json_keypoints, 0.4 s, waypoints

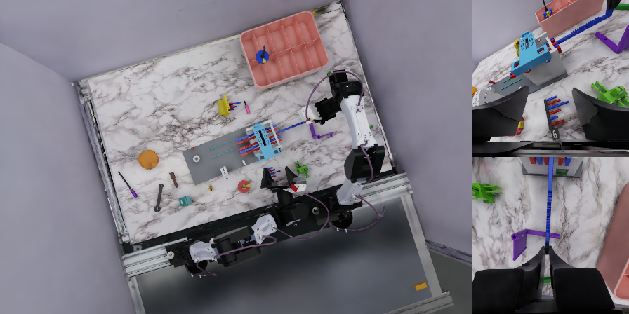R 356 -306 101, -11 55 -83, 99 15 -2, 8. L 203 -109 75, 98 -16 -10, -19 -91 -36, 89. Camera 228 49 1462, 5 -1 -100, -29 -96 0
{"right": {"points": [368.7, -372.2, 200.6, 342.3, -308.6, 101.3, 369.8, -304.3, 100.7]}, "left": {"points": [85.7, -89.4, 87.7, 193.2, -158.6, 55.7, 213.8, -59.0, 94.9]}}

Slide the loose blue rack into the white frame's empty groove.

{"right": {"points": [370.2, -372.9, 201.2, 349.3, -309.4, 101.1, 369.1, -306.4, 100.8]}, "left": {"points": [85.8, -89.3, 87.5, 193.2, -158.6, 55.5, 213.8, -58.9, 94.7]}}
